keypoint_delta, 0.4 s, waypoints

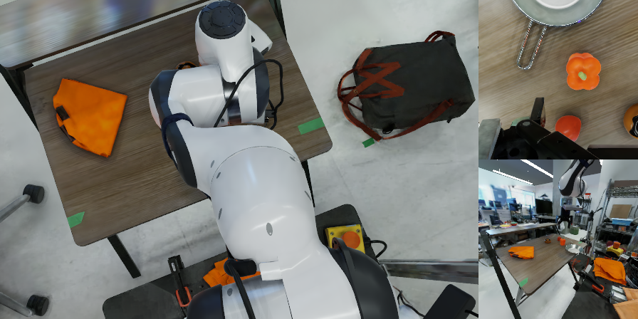R -25 1049 365, 0 100 0, -100 0 5, 88. Camera 1198, 0 98 22, 100 0 0

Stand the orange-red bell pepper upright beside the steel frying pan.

R501500504498501497498499499
